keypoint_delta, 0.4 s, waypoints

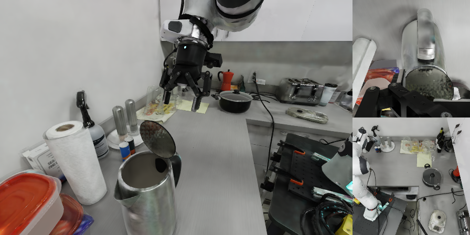R 7 165 358, -21 92 -33, 83 -1 -56, 87. Camera 494, 0 48 88, 100 -1 0

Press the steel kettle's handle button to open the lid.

R501498502502500497495500503
